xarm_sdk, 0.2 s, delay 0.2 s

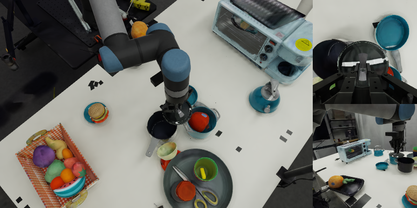R 708 -198 148, 3 9 -100, 19 98 9, 12. Camera 928 -550 971, -31 34 -89, 74 67 0
arm.set_servo_cartesian([707.9, -197.9, 148.3, 174.8, 0.6, 168.9])
arm.set_gripper_position(122)

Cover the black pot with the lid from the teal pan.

arm.set_servo_cartesian([711.5, -204.5, 151.4, 174.2, 0.3, 168.8])
arm.set_gripper_position(0)
